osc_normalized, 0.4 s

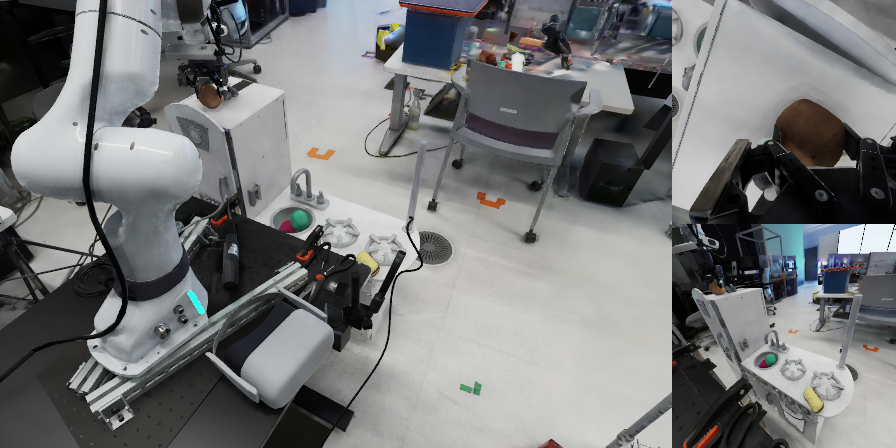R 585 435 422, -1 -1 -100, -49 87 0, 63. Camera -253 -527 984, 63 38 -67, 51 -86 0

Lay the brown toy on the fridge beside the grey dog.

[0.000, -0.001, 0.002, 0.000, 0.000, 0.000, 0.46]
